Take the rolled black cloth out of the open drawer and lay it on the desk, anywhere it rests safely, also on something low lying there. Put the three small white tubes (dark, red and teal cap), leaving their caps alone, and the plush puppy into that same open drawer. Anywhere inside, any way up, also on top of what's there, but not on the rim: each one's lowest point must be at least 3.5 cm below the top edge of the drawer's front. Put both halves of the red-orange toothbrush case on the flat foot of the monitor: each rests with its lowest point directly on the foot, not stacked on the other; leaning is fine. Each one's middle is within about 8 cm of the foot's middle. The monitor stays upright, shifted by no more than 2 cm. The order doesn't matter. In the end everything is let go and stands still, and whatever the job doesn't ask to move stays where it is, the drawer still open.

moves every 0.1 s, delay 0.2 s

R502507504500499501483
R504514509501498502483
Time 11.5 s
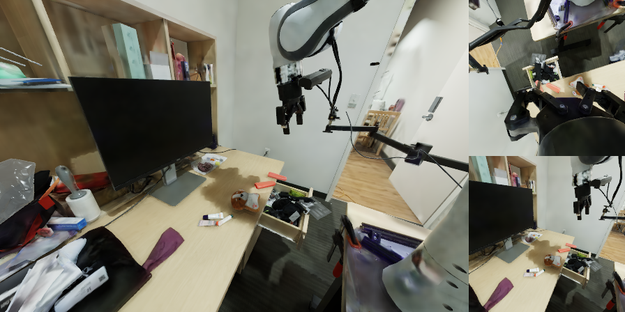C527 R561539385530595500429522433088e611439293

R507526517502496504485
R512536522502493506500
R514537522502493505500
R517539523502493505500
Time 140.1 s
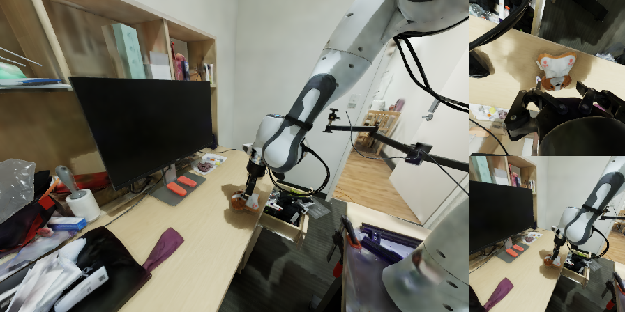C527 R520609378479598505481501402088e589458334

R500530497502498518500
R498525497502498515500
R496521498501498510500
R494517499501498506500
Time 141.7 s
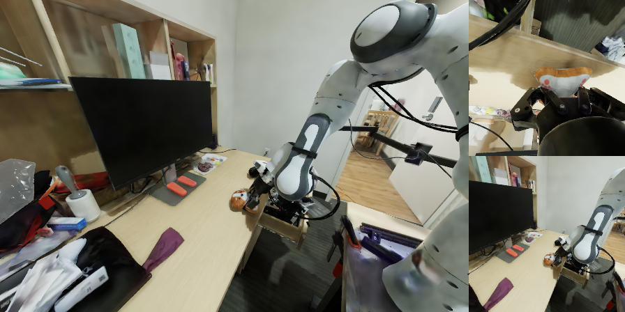C527 R520625378454588509482500402060e595478355

R501500498
R501500498
R502494498
R502488498
R503476499
R504465500
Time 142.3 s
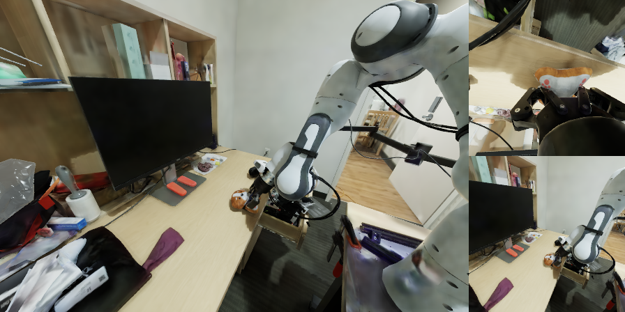C527 R520625378454588509482500402060e596478355

R506463500
R507464500
R507474498
R506484497
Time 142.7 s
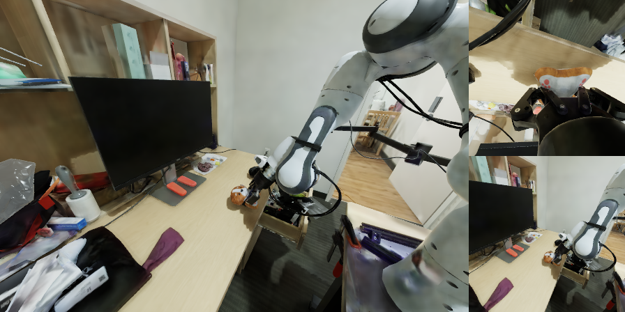C527 R519618378452588509482500402060e599474353

R504491497
R502494498
R501495499
R501494500
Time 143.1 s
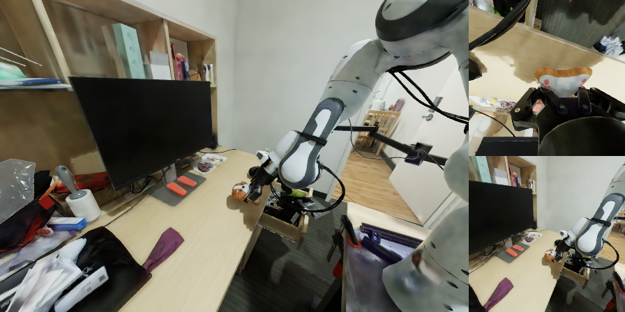C527 R521614378453588509483500402060e601469350

R501494500
R502496501
R502497501
hold
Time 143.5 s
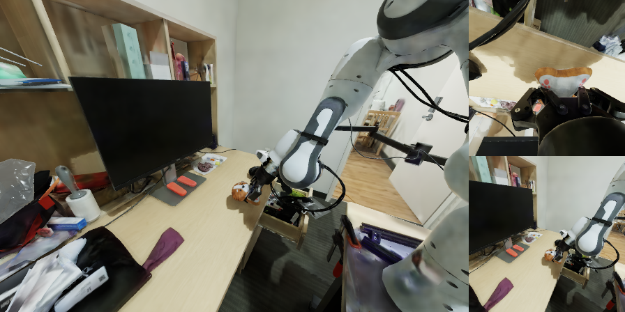C527 R520613377454588508482500402060e601469349

hold
hold
hold
hold
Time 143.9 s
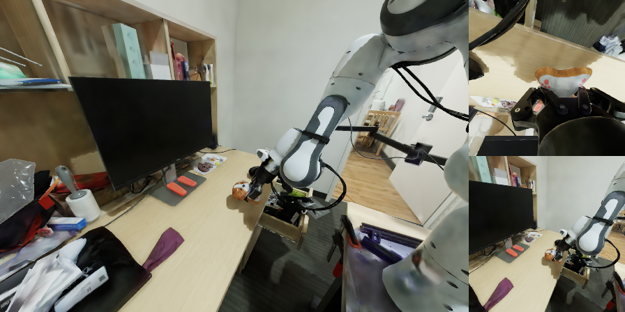C527 R521612377454588509481500402060e601467348

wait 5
R503497503499501498490
R508492507499503496490
R519491517499504494490
R529489526500505494490
R534490530500506494490
R538493531499506494490
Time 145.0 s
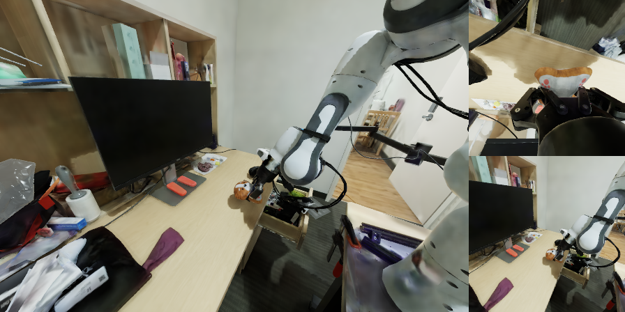C527 R524612379457590508480499402060e602466347

R538495531499505493490
R537496531499505493490
R525496523499504495490
R526497522500504495490
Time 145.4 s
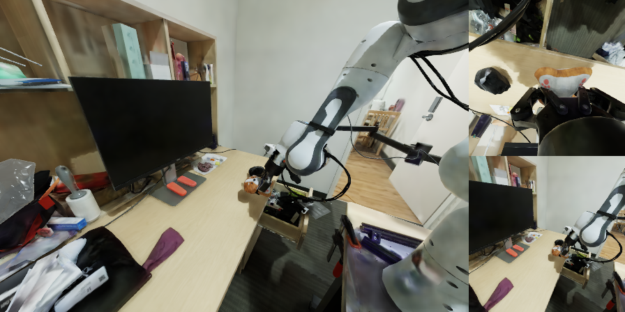C527 R535611387464593510474500403060e607463345

R529498522499504495490
R535499525499504494490
R527498521500503495490
R530499521500503495490
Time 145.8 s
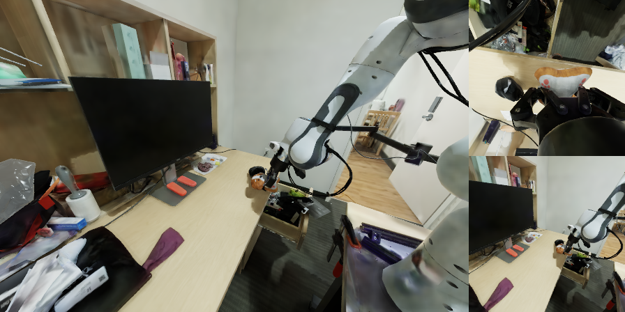C527 R545611395470595511469501405060e610461343

R533501519499503494490
R538502520499504493490
R530501517500503495490
R531502515500503495490
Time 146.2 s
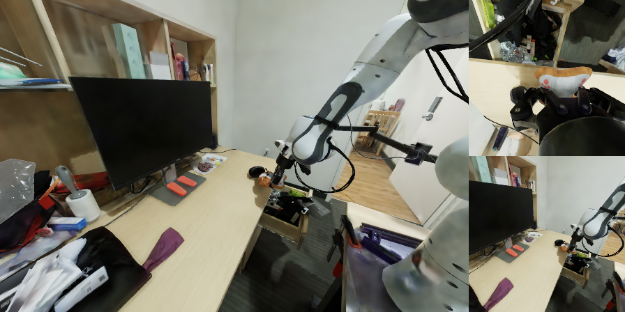C527 R554611400475596511465502406060e612461343

R534503513499503494490
R539505514499504493490
R530503512499502494490
R528508511499503494490
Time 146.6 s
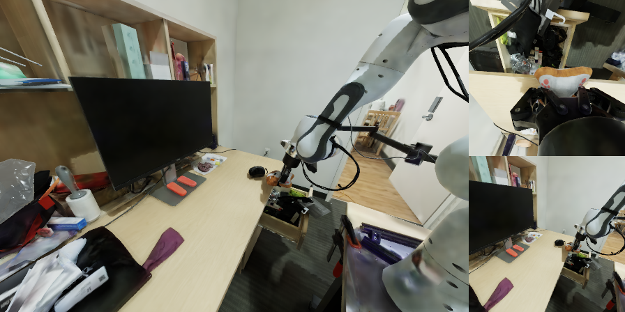C527 R567613405483598511460503409060e613460342

R528513511499503493490
R532518512499504492490
R522516509499503494490
R513527509499502497490
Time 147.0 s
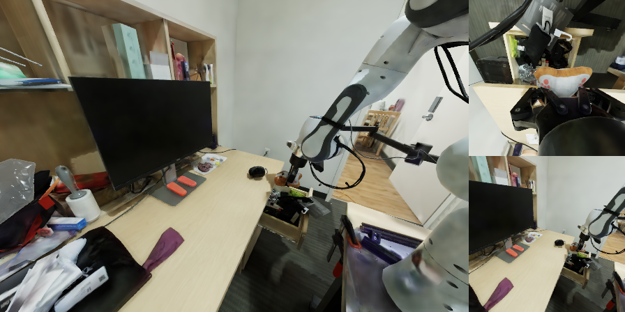C527 R579615408490599511456506410060e613461343

R506539508
R504550509
R499544509
R492547511
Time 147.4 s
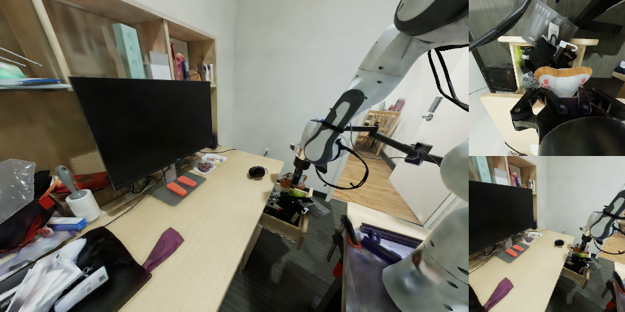C527 R586620409495599510454507411060e612463345

R487549513502500503490
R483553515502500503490
R485544512502499503490
R480544515503499504490
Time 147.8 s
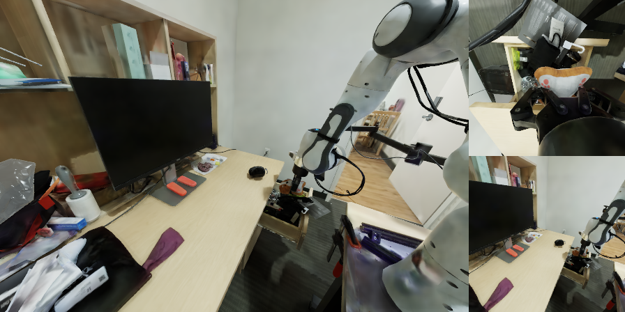C527 R587630411495599510454506412060e610471352

R475543518503499505490
R472544520504500505490
R471546519504500506490
R472545517504500506490
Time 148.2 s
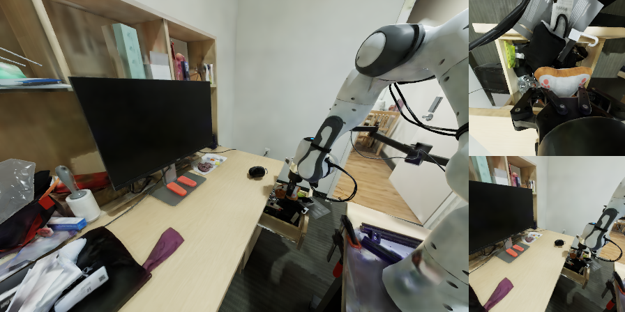C527 R582641414492599511454506411060e608482359

R478537513503500505490
R481534511503500505490
R483530510503501506490
R483528508503500506490
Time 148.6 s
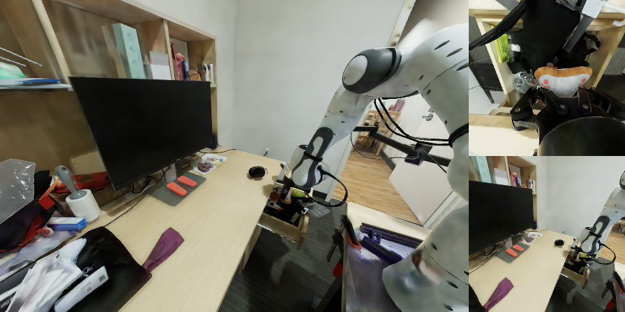C527 R577650418488598513454507411060e606492363

R484525506502500506490
R485523505502500505490
R486520504502500505490
R487519504502500505490
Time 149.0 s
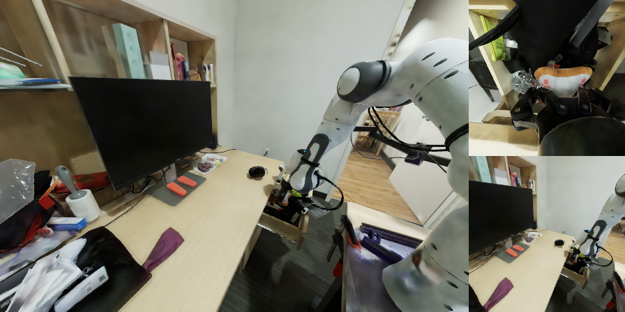C527 R575656420486598515454507412060e606498365

R487518503502500505490
R488518502502500505490
R489517501502500505490
R490515500501500504490
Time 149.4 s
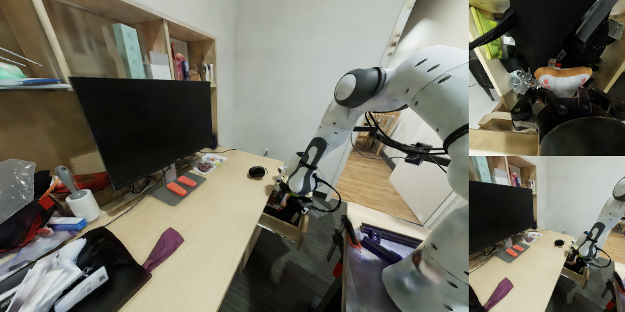C527 R573659421484597517453507412060e606501366

R492512500501500504490
R492510499501500504523
R493509499501500503523
R493509498500500503523
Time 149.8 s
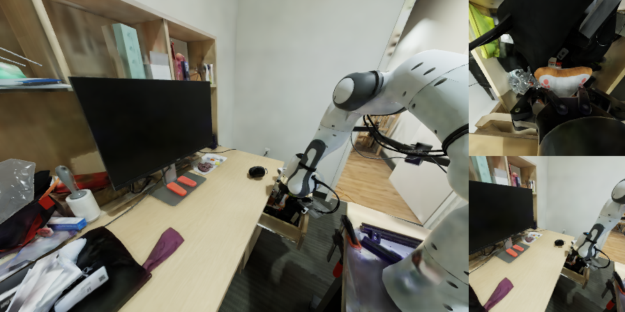C527 R572660422483597517453508412060e606503367

R494509498500500503515
R494508498500500503506
R497506499
R498504500
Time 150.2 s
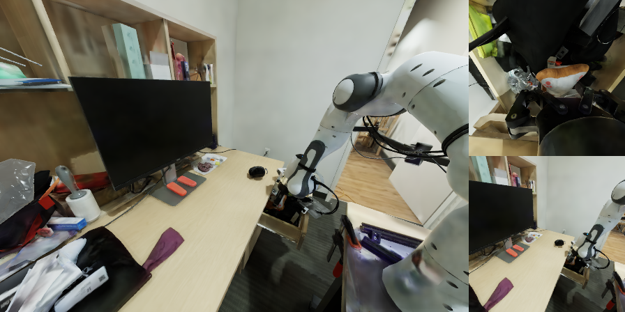C527 R571661422482597517453507412083e606505367

hold
hold
hold
R500498499
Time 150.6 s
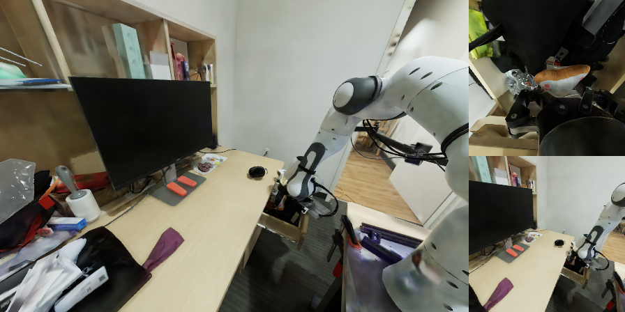C527 R571663421480596518452506412083e607507368

R501499499
R501499498
R501499498
R501499498
R501499498
R501499498
R501499498
R501499498
R501499498
R501499499
R501498499
R501498500
R501498500
R501498500
R503490498
R505483496
R509466493
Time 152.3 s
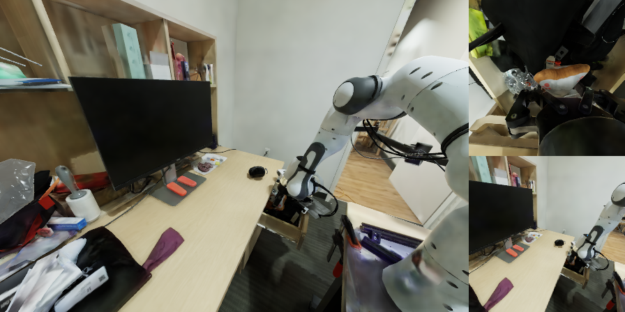C527 R570663421480596518453506412083e607506367

R513451489
R517437486
R519428483
R516422481499499500505
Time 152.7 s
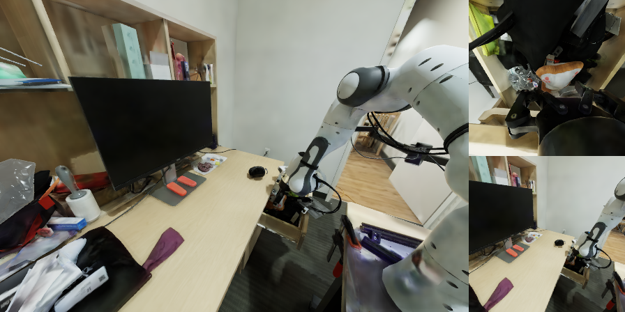C527 R572655421480596518453507412083e608499366

R513420480499499500505
R510422481
R508425483
R506439486
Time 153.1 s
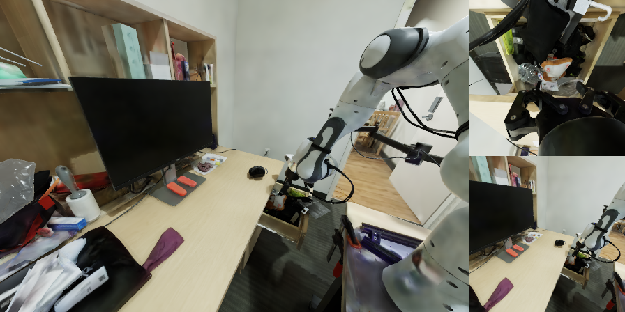C527 R575634418480596519452507413088e613480358

R506452490
R505471494
R504485497
R502493501
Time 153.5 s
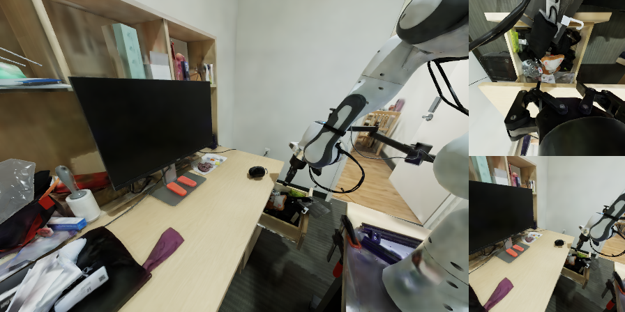C527 R577617414480596518452507413088e619466348

R501497503
R500497506
R500497507
R501497507
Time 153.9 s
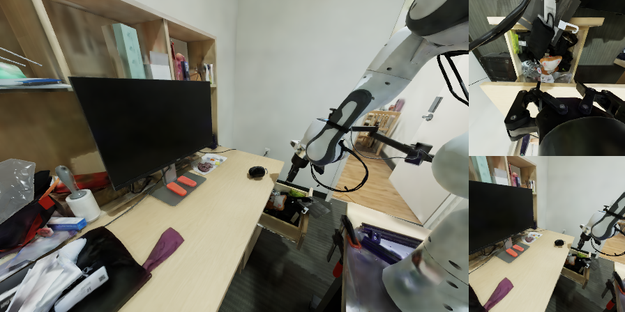C527 R577615412481597517452506412088e619463345

R501498507
R500499506
R498500504
R497501502
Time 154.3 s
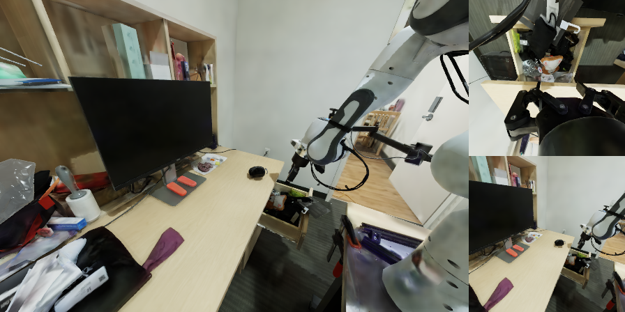C527 R578614413480596518453507412088e621463345

R497502500
R498502500
R499502500
R499502500
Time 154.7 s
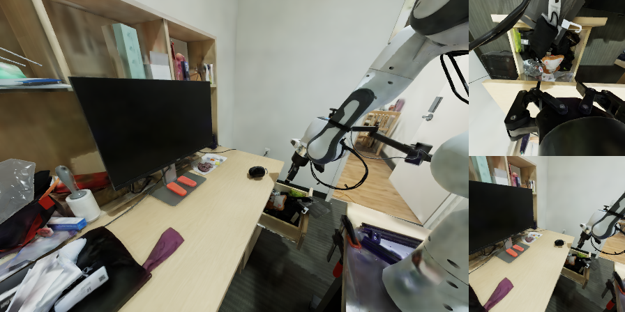C527 R578614414481596518454507412088e621463345

R499502500
R499502500
R499502500
hold
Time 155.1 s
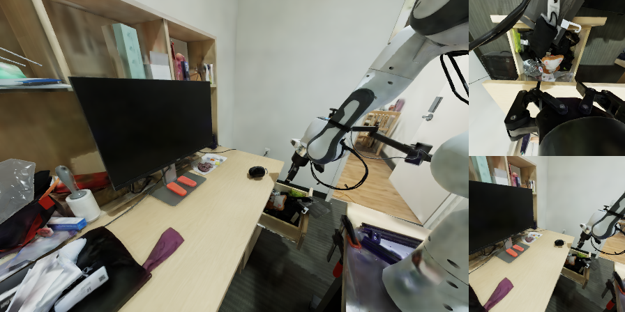C527 R578614414481596518453507412088e621463345

hold
hold
hold
hold
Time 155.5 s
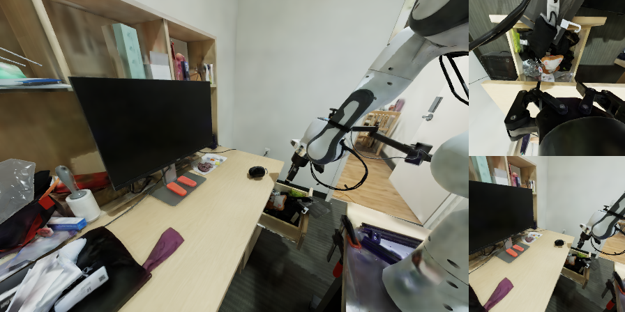C527 R577614413480596518453507412088e621464345

hold
hold
hold
hold
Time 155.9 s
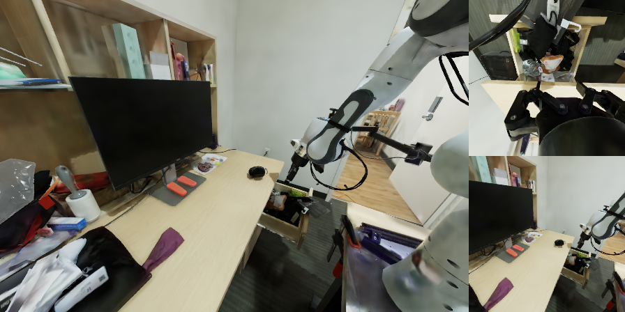C527 R577614414480596518453507412088e621464345

hold
hold
hold
hold
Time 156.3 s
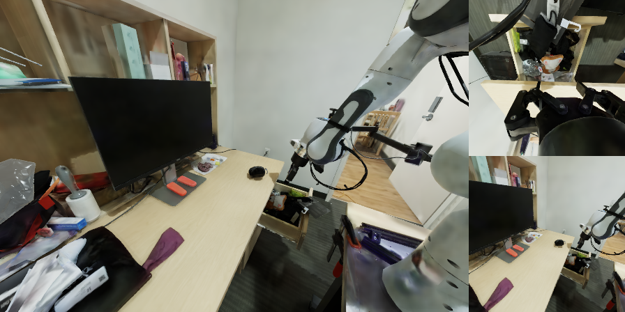C527 R577614414480596518453507412088e621464345

hold
hold
hold
hold
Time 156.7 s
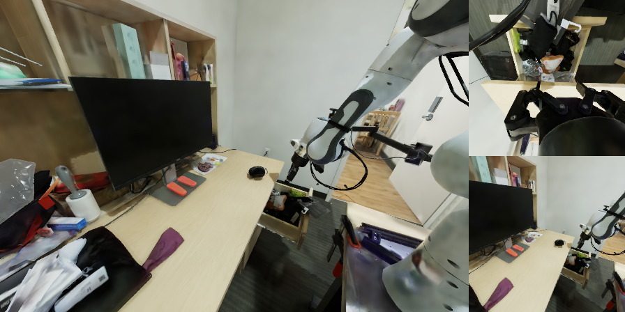C527 R577614414480596518453507412088e621464345

done
